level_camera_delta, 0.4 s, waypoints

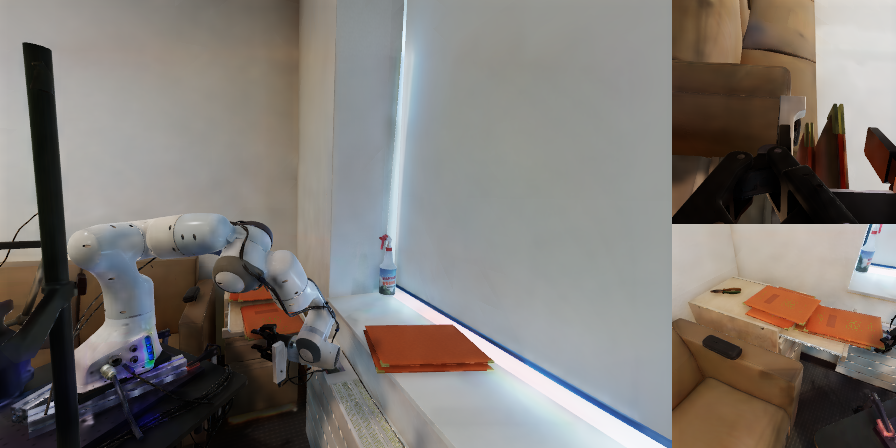R -302 568 1013, -94 0 35, 0 -100 0, 54. Camera 546, 0 11 99, 100 -3 0

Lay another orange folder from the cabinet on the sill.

R500500500500500500456
